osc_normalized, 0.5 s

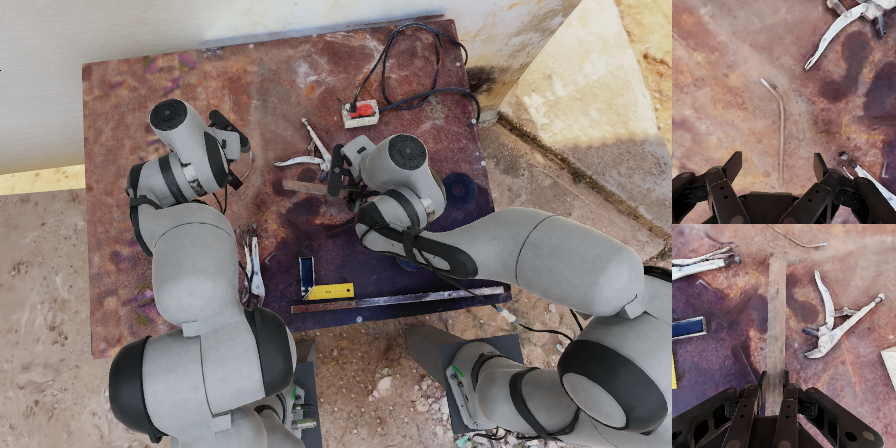R 510 10 135, 8 26 -96, 97 -26 1, 23. L 609 335 115, 0 0 -100, -77 -64 0, 88. Camera 274 74 1086, 16 -2 -99, -13 -99 0

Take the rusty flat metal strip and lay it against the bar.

[-0.004, 0.000, -0.004, 0.000, 0.000, 0.000, 1.00, 0.000, 0.000, 0.000, 0.000, 0.000, 0.000, -0.99]
